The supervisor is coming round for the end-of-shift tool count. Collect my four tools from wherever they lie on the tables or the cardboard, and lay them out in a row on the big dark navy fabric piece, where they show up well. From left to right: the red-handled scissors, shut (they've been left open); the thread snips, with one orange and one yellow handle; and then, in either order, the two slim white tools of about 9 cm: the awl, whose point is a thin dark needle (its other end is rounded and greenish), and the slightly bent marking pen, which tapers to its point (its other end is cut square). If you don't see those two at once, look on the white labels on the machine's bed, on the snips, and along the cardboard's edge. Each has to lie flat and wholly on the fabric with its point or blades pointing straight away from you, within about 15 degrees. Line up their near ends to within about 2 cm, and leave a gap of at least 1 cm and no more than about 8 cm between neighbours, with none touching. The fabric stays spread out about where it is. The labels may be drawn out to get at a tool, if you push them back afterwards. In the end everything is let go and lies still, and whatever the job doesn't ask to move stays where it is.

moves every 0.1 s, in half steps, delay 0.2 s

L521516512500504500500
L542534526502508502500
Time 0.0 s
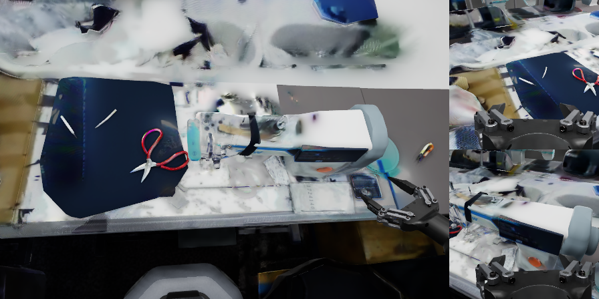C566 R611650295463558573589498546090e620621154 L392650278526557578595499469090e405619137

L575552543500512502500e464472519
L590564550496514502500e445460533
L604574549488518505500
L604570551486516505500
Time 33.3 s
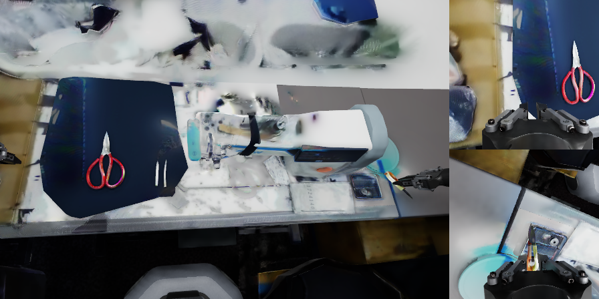C566 R657694310461591514419473448018e646595224 L404677307523597511597476505014e402538239

R351494487520460506490
R355488487522462504490e493536447
R357492484522466504490e496510453
R361498480522470502490
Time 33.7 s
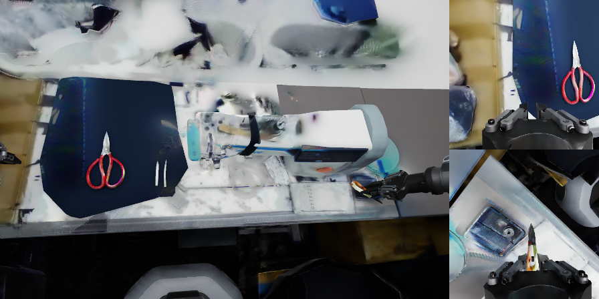C566 R630695304455589509440478423018e646614208 L404677307523597511597476505014e402538239

R359498482524472504490
R357494486524474504490e498492474
R358494490524474502490e503472488
R359496484522472500490
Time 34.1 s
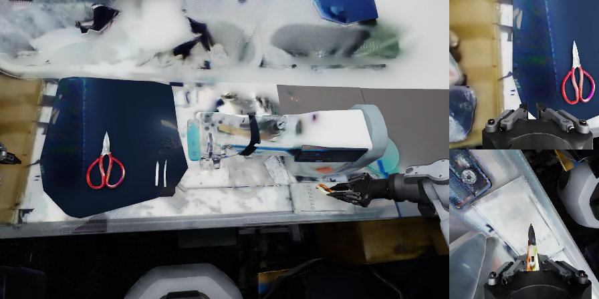C566 R602695301451586515457492410018e644617200 L404677307523597511597476505014e402538239

R357496484522470500490
R357496484522470500490
R359496484520466496490e514436571
R361498480519462494490e512412611
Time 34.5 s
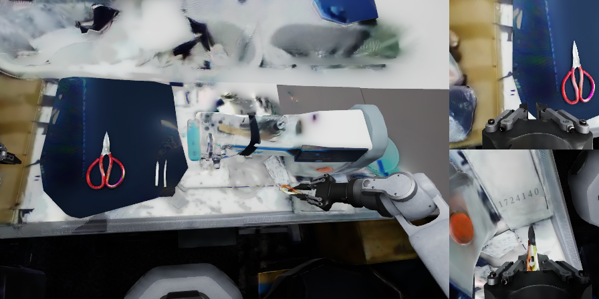C566 R574694300448583521474508404018e645612203 L404677307523597511597476505014e402538239

R362502472515456487490
R364504470514454483490
R364504470514450479490
R366508468514448477490e406402707
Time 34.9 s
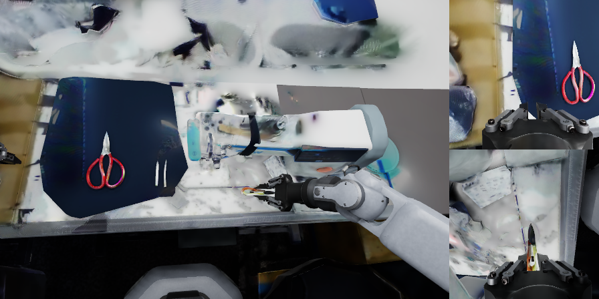C566 R547694298448584519502523403018e644596226 L404677307523597511597476505014e402538239

R366502470516446475490e372414698
R370500471519446471490
R365492478518446473490
R363488480516446473490
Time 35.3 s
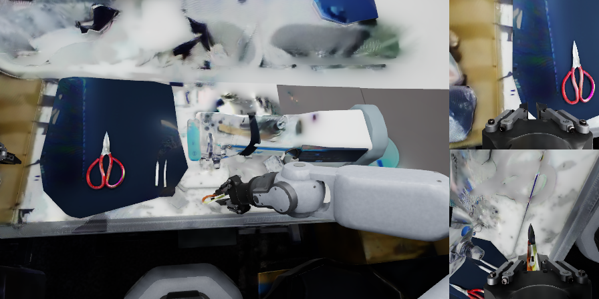C566 R520694293458590512541530414018e624577265 L404677307523597511597476505014e402538239

R367482503514446473490e294432585
R364478512512444475490e297434553
R388484546504444482490
R404494562493442489490
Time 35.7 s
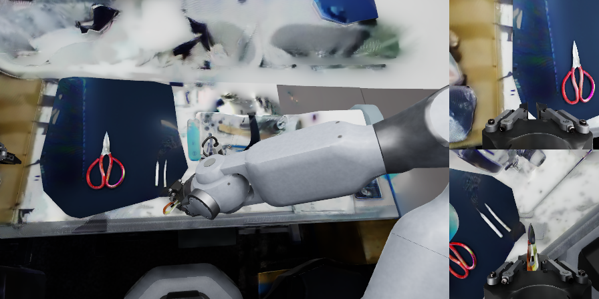C566 R493692289474596506577525441018e587567289 L404677307523597511597476505014e402538239

R435512597480442494490
R449528604468440497490
R472546610468454497490e434626542
R479554599472464498490e433646534
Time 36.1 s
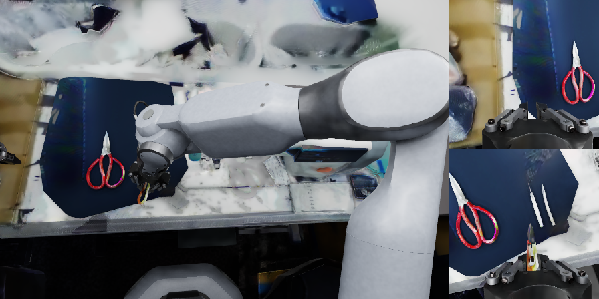C566 R477693298482597485597515482018e563568294 L404677307523597511597476505014e402538239

R485550561484482499490
R485540531
R493526509
R498520502e510546505
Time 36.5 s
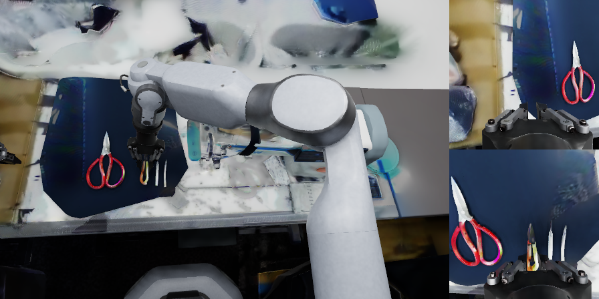C566 R474702313490594466599511502018e552590300 L404677307523597511597476505014e402538239

R496508500498500500515e510534503
R494502497498500502515
R496498502500500502513
hold
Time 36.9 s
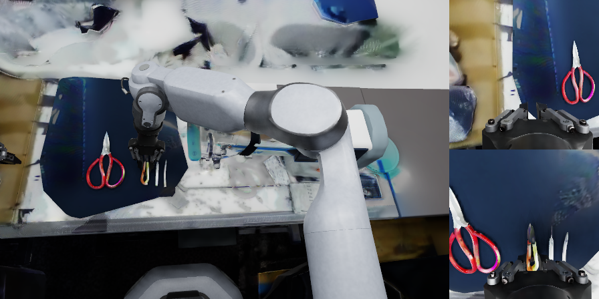C566 R474706314491593465599511503024e553596300 L404677307523597511597476505014e402538239

hold
R496500498
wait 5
R500476500
R500450498504502500500
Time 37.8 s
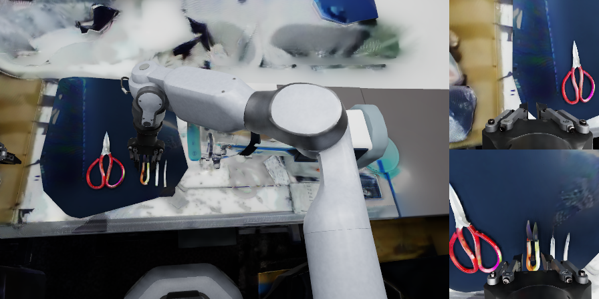C566 R473705314490593465599511503032e554596300 L404677307523597511597476505014e402538239

R500412498516508499500
R501388488524512500500
R500392480526510500500
R504412478526510498500
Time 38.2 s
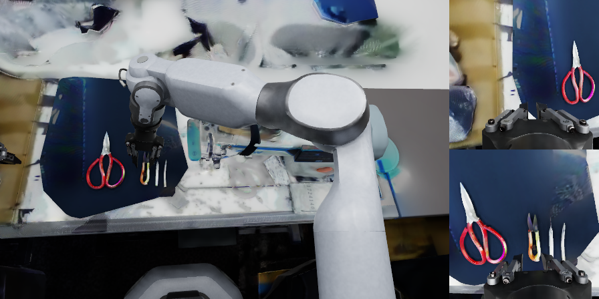C566 R473693314489595472599511498032e558587299 L404677307523597511597476505014e402538239

R503454484514504497500
R503484492
R504502498
R504502500
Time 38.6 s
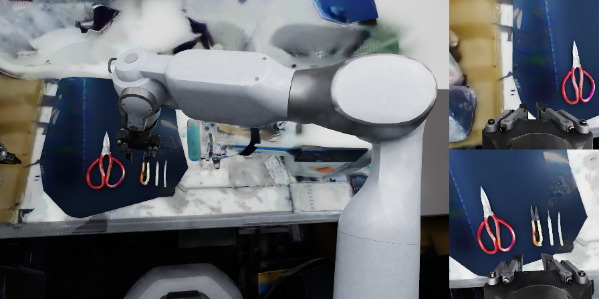C566 R473679311488598486599512494032e564572296 L404677307523597511597476505014e402538239

R504502500
hold
hold
hold
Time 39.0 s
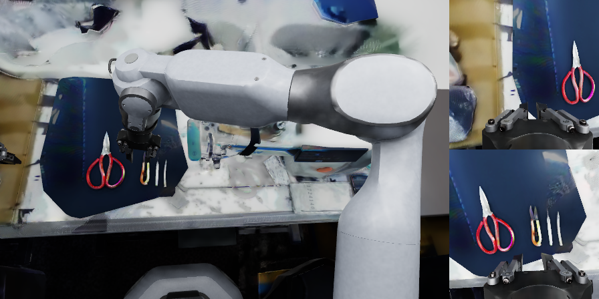C566 R473679311488598486599511494032e564572296 L404677307523597511597476505014e402538239

hold
hold
hold
hold
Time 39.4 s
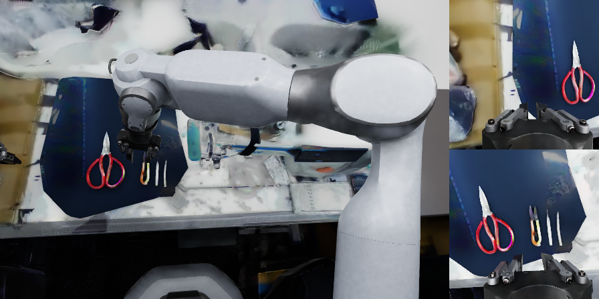C566 R473679311488598486599511494032e564572296 L404677307523597511597476505014e402538239

hold
hold
hold
hold
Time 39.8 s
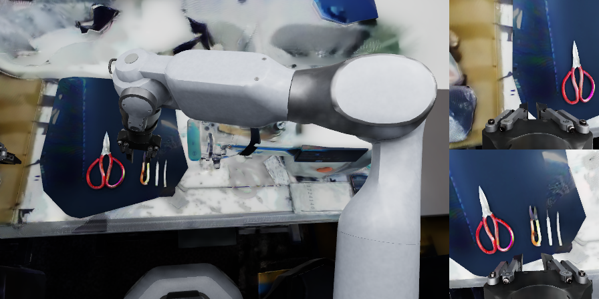C566 R473679311488598486599511494032e564572296 L404677307523597511597476505014e402538239

done
